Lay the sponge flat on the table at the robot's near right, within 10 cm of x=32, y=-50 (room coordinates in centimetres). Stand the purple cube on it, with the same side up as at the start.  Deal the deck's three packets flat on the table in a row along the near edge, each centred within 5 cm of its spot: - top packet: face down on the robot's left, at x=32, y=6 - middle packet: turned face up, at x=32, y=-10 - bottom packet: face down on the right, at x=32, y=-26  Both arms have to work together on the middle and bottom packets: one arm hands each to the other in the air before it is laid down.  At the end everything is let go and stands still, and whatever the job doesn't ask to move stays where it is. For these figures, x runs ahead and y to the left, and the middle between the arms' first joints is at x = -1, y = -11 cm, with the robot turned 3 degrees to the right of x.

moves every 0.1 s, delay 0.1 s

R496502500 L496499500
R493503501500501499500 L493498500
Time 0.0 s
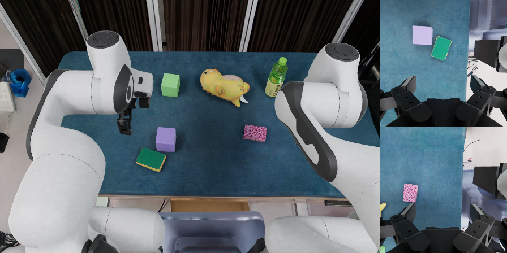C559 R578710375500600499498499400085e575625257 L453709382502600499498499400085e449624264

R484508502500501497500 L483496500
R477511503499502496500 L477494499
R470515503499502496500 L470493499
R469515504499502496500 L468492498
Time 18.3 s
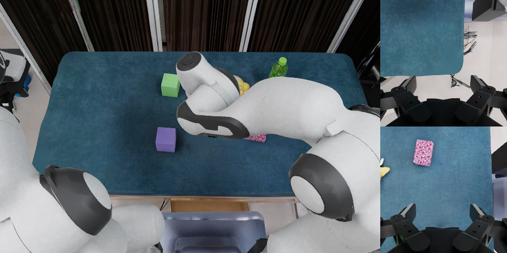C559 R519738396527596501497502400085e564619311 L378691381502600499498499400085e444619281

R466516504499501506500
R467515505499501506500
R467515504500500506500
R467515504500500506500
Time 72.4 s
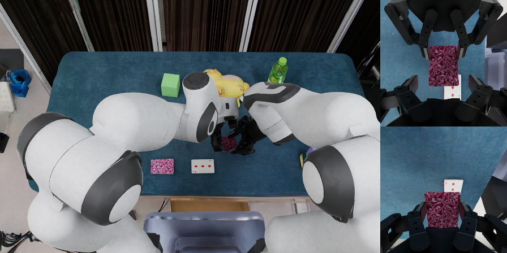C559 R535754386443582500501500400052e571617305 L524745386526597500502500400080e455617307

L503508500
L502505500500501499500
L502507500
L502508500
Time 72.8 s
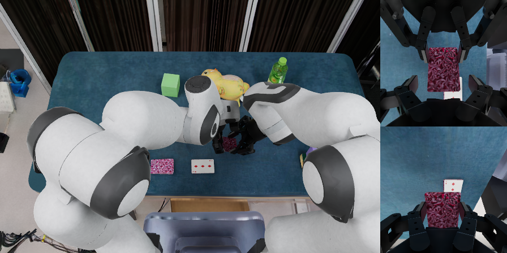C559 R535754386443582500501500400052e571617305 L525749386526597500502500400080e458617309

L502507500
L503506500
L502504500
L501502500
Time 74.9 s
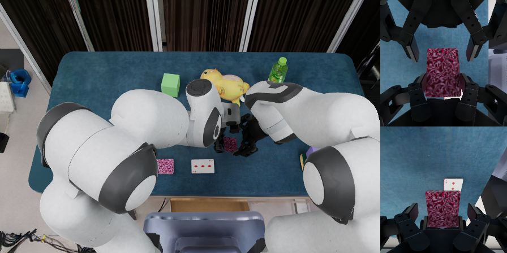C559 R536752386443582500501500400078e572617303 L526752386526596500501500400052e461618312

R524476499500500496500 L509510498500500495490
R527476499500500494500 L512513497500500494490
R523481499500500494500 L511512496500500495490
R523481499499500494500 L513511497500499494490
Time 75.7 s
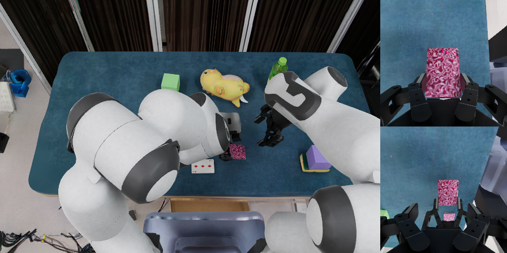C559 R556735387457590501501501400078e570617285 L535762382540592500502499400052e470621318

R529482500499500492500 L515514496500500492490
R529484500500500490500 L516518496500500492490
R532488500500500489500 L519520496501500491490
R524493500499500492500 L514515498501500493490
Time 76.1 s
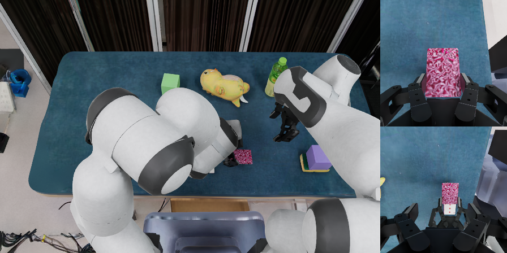C559 R568728387470595501501501400078e568618280 L541769380550587500502499400052e477624323

R522497500499500493500 L511517498501500495490
R527501501500500490500 L510519499500500495490
R521502501500500492500 L508517499500499496490
R517503500500500493500 L505515500
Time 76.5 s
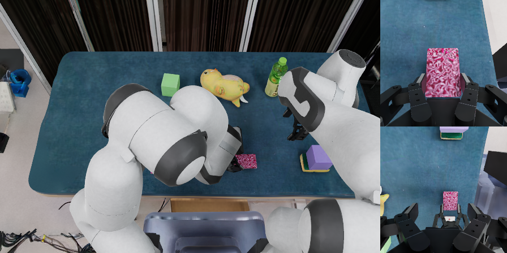C559 R579727387481598500501500400078e566618279 L545777378556583500502499400052e482628328

R516505500500500492500 L502508502
R521506501501500492500 L501512500500500499490
R511504500500500496500 L502509500
R509504501500500497500 L502503502
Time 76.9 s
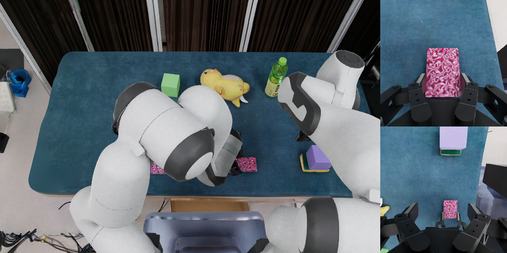C559 R585728387491600500501501400078e565618279 L546782378557582500502499400052e486632332

R508505501500500496500 L501501502
R510506501500500496500 L500502501
R508506501500500496500 L500503501
R507504502500500497500 L501503501
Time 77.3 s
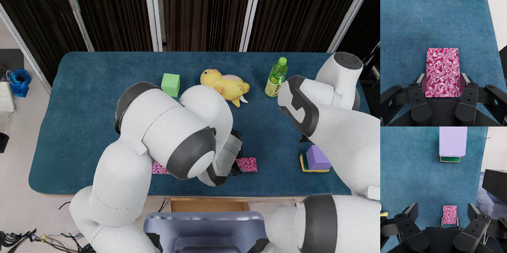C559 R588730387495600500502500400078e565618280 L546783378557582500502499400052e487632332

R505503501 L501501501
R505503500500500498500
R507504501501500497500
R505504501
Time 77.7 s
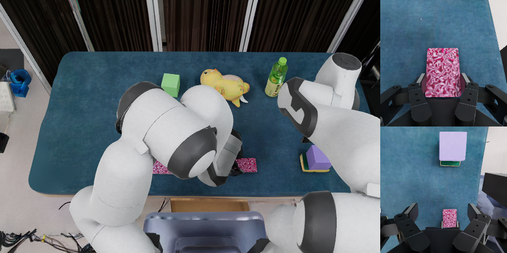C559 R590731387498600500502500400078e565618281 L546783378557582500502499400052e487633333

R503503501
hold
hold
hold
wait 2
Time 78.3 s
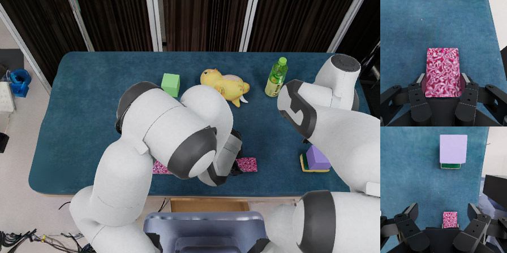C559 R591731387500600501501501400078e565618281 L547783379557582500502499400052e487633333

hold
hold
hold
L500500500500500500519
L500500500500500500519
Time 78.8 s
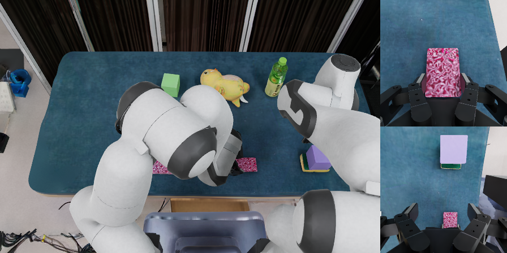C559 R592731387500600501502501400078e565618282 L547783379557582500502499400052e487633333

L500500500500500500519
L500500500500500500510
L500497500
L500493500
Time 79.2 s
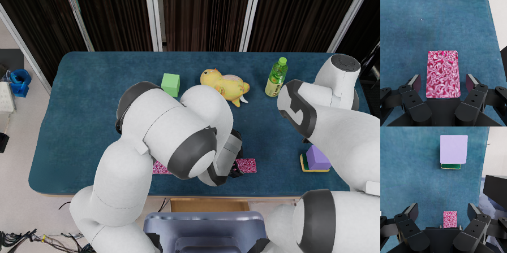C559 R592731387500600501502501400078e565618282 L547783379557582500502499400071e487632332

L499485500
L497480500500500502500
L494476499500500507500
L492476498500500511500
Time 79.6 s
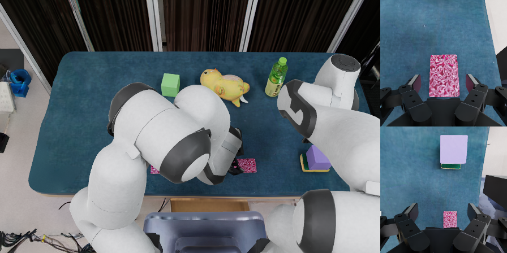C559 R592731387500600501502501400078e565618282 L546777379556583501502500400071e483629329

L490477498499500515500
L487481499499500516500
L490489500499500512500
L491490500499500511500
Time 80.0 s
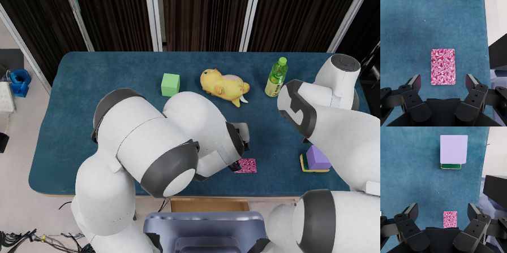C559 R592731387500600501502501400078e565618282 L542768378540592501502500400071e478624321

L493493500500500508500
L491489500500500511500
L493490500500500508500
L491488500499500512500
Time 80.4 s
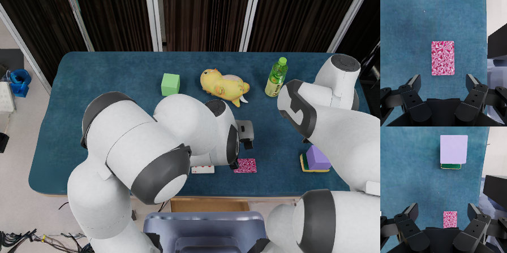C559 R592731387500600501502501400078e565618282 L539765378528596500502500400071e474622318

L493491501500500508500
L490487501500500512500
L490486501500500513500
L489484501500500516500
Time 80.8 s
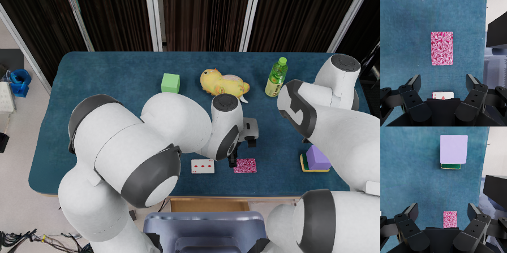C559 R592731387500600501502501400078e565618282 L535760378514599499502499400071e470620316

L494487503501500510500
L495495501501500506500
L498499501
hold
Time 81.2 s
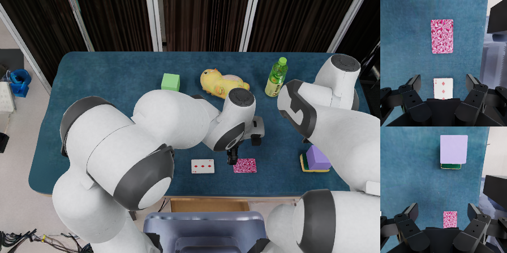C559 R592731387500600501502501400078e565618282 L532756378501600499502499400071e468619314

hold
hold
hold
hold
hold
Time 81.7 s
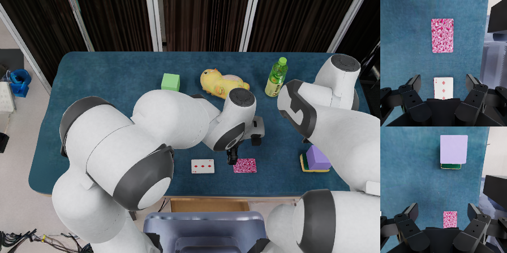C559 R592731387500600501502501400078e565618282 L532756378501600500502500400071e467619314

hold
hold
hold
hold
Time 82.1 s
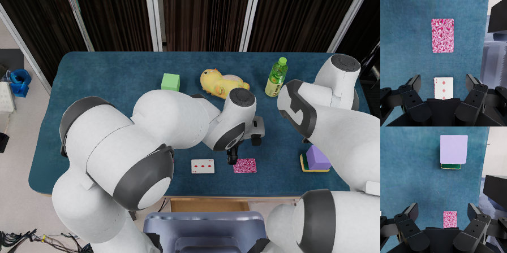C559 R592731387500600501502501400078e565618282 L532756378501600500502500400071e467619314

hold
hold
hold
hold
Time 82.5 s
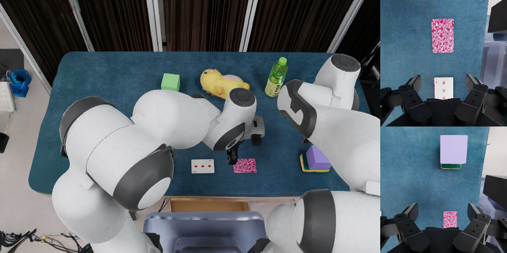C559 R592731387500600501502501400078e565618282 L532756378501600500502500400071e467619314

done
